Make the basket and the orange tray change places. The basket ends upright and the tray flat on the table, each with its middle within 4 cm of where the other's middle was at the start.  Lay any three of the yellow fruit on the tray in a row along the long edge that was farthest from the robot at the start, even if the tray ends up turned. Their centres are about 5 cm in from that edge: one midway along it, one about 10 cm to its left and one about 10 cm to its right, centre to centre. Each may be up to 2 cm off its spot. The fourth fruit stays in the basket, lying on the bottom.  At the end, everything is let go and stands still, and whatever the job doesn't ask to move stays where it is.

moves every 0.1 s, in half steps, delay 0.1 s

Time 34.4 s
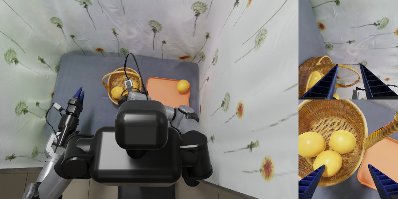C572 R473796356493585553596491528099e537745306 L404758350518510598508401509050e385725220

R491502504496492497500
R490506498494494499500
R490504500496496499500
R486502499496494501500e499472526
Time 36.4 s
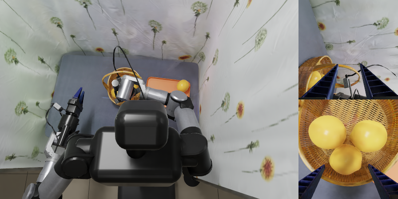C572 R462805353488598518588502548099e527729319 L404758350518510598508401509050e385725220

R497526504487492502500
R495530505489488504500
R500534502491496506500
R496524497492500509500
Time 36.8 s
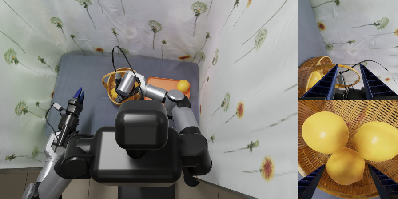C572 R461811354484598508584510554099e524728319 L404758350518510598508401509050e385725220

R497520495492502509500e507496504
R495510497497500505460e505492507
R504504503500498500460
R500500500500500500460
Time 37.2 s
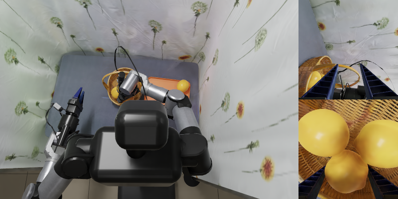C572 R460814353480598504583515553083e525728319 L404758350518510598508401509050e385725220

R500500502500502500460
R500500500500500500460
R500500500500500500460
R500500500500500500460
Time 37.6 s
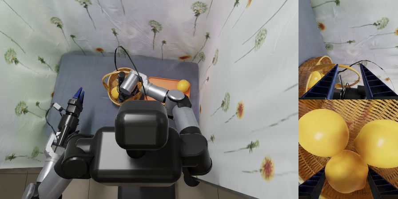C572 R460814353480598504583515553079e525728319 L404758350518510598508401509050e385725220

R500486502510502500490
R499472504519506498490
R500456498527506497490
R503446496533506496490
